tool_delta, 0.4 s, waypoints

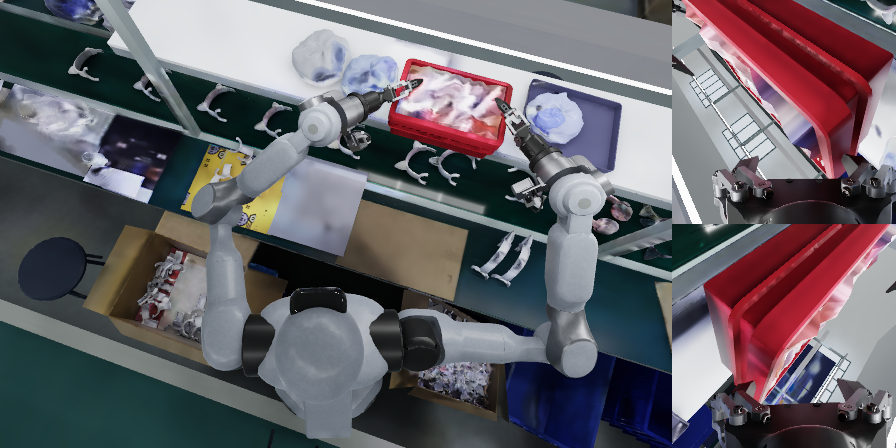R 421 729 552, -28 25 93, -61 -79 2, 90. L 196 734 628, 77 26 59, -52 79 33, 90. Camera 1312, 1 95 32, 100 -1 0

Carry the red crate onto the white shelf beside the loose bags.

R476504541496504499497 L495478551506504501500
